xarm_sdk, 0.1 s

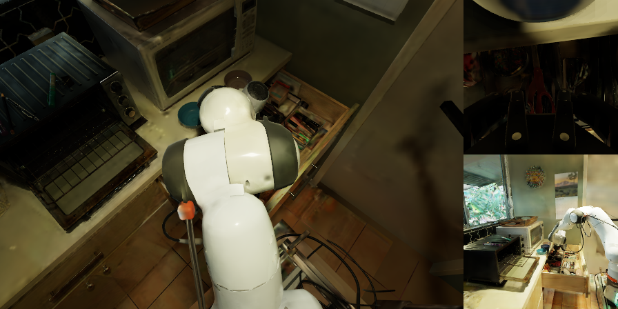R 538 -413 151, 32 -2 -95, 0 -100 2, 36. Camera 78 -5 1027, 37 -32 -87, -65 -76 -1
arm.set_servo_cartesian([538.1, -412.8, 151.3, 178.7, -18.9, 0.3])
arm.set_gripper_position(344)

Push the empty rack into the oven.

arm.set_servo_cartesian([496.6, -355.6, 232.0, 180.0, -14.8, 2.9])
arm.set_gripper_position(347)
